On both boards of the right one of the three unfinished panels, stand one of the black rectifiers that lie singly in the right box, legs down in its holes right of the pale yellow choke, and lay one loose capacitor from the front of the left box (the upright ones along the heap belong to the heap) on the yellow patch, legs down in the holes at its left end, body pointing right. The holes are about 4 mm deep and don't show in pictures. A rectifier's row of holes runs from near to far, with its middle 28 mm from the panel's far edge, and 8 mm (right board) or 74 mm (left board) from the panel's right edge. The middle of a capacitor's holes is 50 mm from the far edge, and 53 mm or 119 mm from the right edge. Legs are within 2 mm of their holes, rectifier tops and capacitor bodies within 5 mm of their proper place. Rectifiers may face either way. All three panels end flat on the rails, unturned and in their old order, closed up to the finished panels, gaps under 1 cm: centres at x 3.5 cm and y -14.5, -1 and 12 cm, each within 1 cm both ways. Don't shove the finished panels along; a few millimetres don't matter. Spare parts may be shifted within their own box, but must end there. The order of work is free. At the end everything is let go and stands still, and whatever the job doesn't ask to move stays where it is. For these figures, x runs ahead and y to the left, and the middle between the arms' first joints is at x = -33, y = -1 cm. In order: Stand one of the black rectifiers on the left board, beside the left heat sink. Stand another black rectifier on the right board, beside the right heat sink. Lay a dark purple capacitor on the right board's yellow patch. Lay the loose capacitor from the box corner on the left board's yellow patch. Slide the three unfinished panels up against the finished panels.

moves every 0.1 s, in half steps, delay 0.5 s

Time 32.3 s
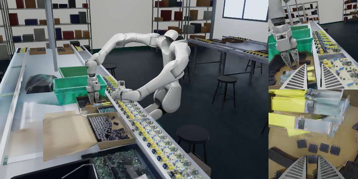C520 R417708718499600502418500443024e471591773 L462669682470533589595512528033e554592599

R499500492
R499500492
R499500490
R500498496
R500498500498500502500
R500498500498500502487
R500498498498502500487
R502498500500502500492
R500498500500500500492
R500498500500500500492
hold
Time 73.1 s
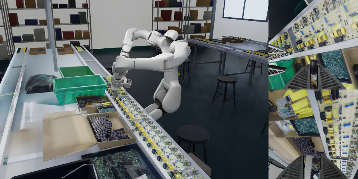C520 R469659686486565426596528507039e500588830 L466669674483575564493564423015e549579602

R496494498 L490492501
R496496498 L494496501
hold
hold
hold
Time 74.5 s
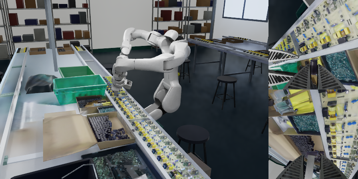C520 R468661681487563424595530509039e496588827 L468670676485573567487565425015e549580602

R505518489e482490486
R505512491e487486487
R504504496
R506504499
R506504501
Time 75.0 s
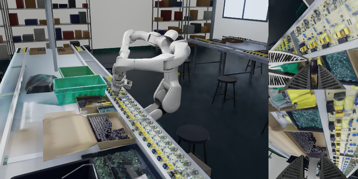C520 R467665677489556418595529507039e496591827 L468670676485573567487565425015e549580602

R506506501
R506506501
R506504501
R504504502
R502502502
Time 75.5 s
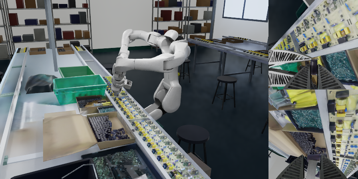C520 R467666675489556418595531508039e494590825 L468670676485573567487565425015e549580602

hold
hold
hold
R502502500500500500483
R502502500500500500483
R500500500498500500492
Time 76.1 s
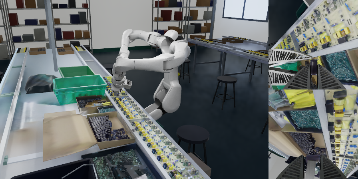C520 R467667675489556418595529508039e494590824 L468670676485573567487565425015e549580602

R500500500498500500493
R500500500500500500493
R498500500500500500493
L500500500500500500514
L500500500500500500513
L500500500500500500511
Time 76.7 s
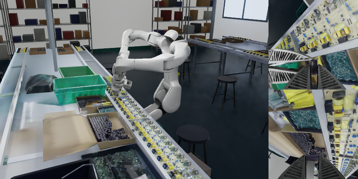C520 R467667675489556418596529507029e494590825 L468670676485573567487565425015e549580602

hold
hold
hold
hold
L501494494
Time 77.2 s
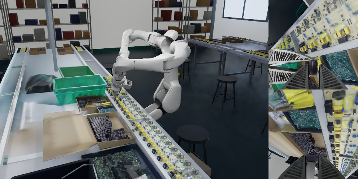C520 R467667675489556418596529507029e494590825 L468670676485573567487565425026e549579602

L503486488
R503500506506510495490 L503468472
R505502512511518489490 L506456459e512460499
R512506517516528480504 L507472467498492496500e512456501
R512508523522536478500 L502484476495486492500
R519508524524536477500 L505496475493480487495
R519508524522534478490 L513502471492474481495
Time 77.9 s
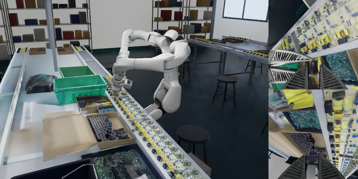C520 R467667676488557418596528506029e493589824 L469668675485573567487566426027e549578602

R517510524522534478490 L516502462488466477492
R515510525524536475504 L518502458487462475500
R515508527526540475500 L523500451485456469492
R513506525526542475500 L531502449482450464494
R515506525527544471500 L532502444480446462493
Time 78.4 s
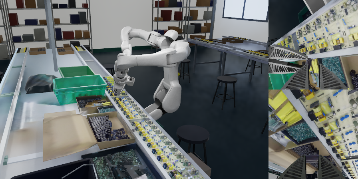C520 R468669680478571433597511480029e487583817 L473665669487576564503564424024e552571602

R513506529527548469490 L536506444480444462500
R513506531531552469490e481484430 L538510444480442464500
R515508533533556466504e482492427 L541514446480440466500
R522520536534558462500 L541516450479442470495
R522524536534560462500 L541518452479442474495
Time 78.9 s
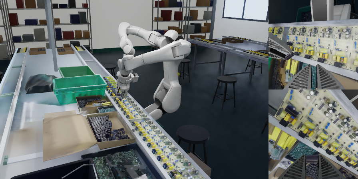C520 R471672688478589459584496446029e478573801 L483669660491586549550547427010e559562601

R512540523522538476500 L539520454479442476500
R505552512511516489500e497506468 L539522454478444478500e507472509
R509550509502504502500e501488486 L541524453476444478500e493466515
R506534499495500513500 L535520452474444481500
R498526500496498517500 L541530450474440479500
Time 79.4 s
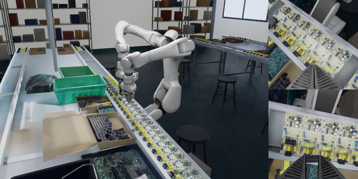C520 R475675697497600492545495411029e474568785 L493674647500595531590514459000e567556601

R494524503496500517500 L547538449471438477500
R494520503497500510500 L535544464480458482500
R496516502 L522548478489480489500
R494510503e501494494 L511532491496492496500
R496506502e501492494 L506512495
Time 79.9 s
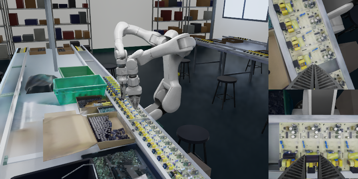C520 R477686699499600497533498406029e473569779 L503681635508599514599490509000e568551602

R494500501
R496500502
hold
hold
hold
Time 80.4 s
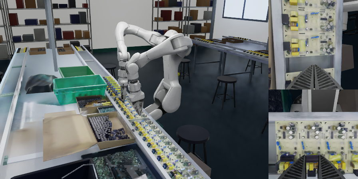C520 R476690699494600496533498406029e473569779 L509690628516599505592483535000e560552604

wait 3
R498504500496500500500
R498506500494500499500
R498506500
R498504500
R500506500
R500506502
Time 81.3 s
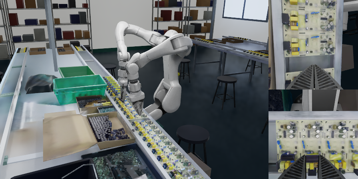C520 R476690700494600495533498406029e473569779 L509690628516599505592483536000e560552604

R500506502
R500506500
R500506500
R500506500
R500506500
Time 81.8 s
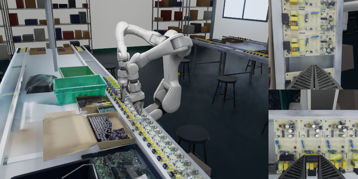C520 R475691699494600493533495406029e473569781 L509690628516599505592483536000e560552604

R500506500
R500504502
R498504500
hold
hold
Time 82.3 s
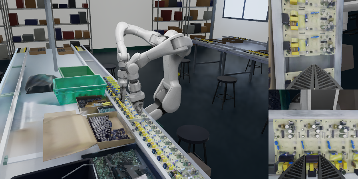C520 R476692699494600493533495406029e473570781 L509690628516599505592483536000e560552604

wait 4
R500502500
hold
hold
R500502500500500500514
R500502500500500500512
R500502502500500500508
hold
hold
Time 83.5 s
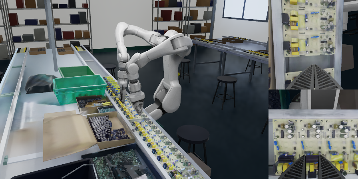C520 R475692699494600493533495406029e473570781 L509690628516599505592483536000e560552604

hold
R502494500 L500518502
R502488500 L500536502498500498500
R502466500 L502544502e474518503
R502448500 L502544500
R506440501 L499532508
R504438504 L496522517
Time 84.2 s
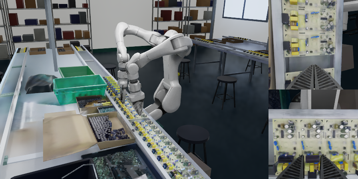C520 R476693700494600493533495406039e473570781 L509690628516599505592483536000e560553604

R479442530502500496521 L494510517
R453446555503500494521 L495504513
R437454571505502493532 L493500515
R435458571505504493523 L492500517
R451468553505502493522 L490500523
